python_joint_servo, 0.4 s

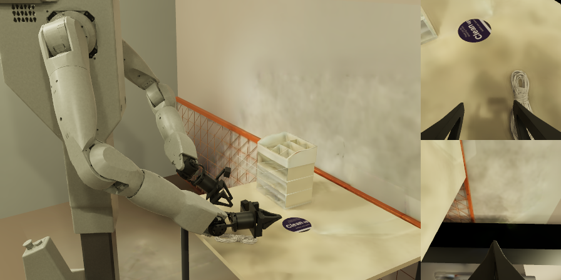R joints -18 -44 55 66 30 -10 -38, 662 -344 204, 99 12 1, -1 0 100, 0. L joints 40 20 -94 -80 78 -5 -56, 533 -78 126, 77 -10 -63, -14 -99 -1, 57. Torso joints -88. Base. Camera 352 -1609 943, 6 94 -34, 100 -7 0
right.servo_j([-0.323, -0.760, 0.952, 1.148, 0.528, -0.168, -0.670])
right.gripper.move(0.000)
left.servo_j([0.698, 0.341, -1.649, -1.391, 1.365, -0.090, -0.979])
left.gripper.move(0.057)
torso.move(-0.088)
base.move(0.000, 0.000, 0.000)

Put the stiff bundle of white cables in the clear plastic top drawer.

right.servo_j([-0.323, -0.760, 0.952, 1.148, 0.528, -0.168, -0.669])
left.servo_j([0.606, 0.289, -1.583, -1.333, 1.271, -0.046, -0.942])
left.gripper.move(0.059)
base.move(0.000, 0.000, 0.001)
